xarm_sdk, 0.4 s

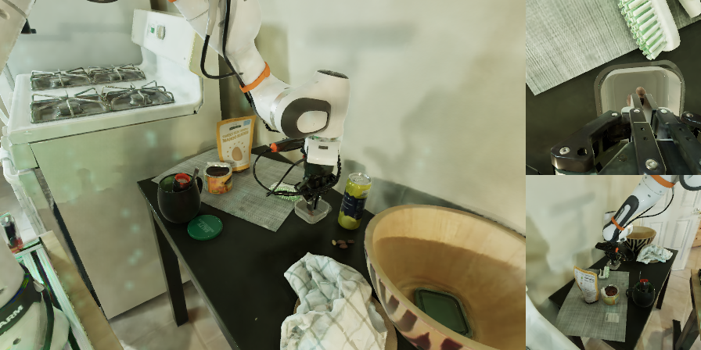R 634 -91 34, -1 0 -100, 99 -17 0, 10. Camera 102 -418 505, 61 59 -53, 72 -70 4
arm.set_servo_cartesian([633.6, -91.0, 34.4, -179.7, 0.2, 80.4])
arm.set_gripper_position(93)

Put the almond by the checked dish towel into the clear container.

arm.set_servo_cartesian([634.2, -90.2, 34.4, -179.8, 0.2, 80.3])
arm.set_gripper_position(223)
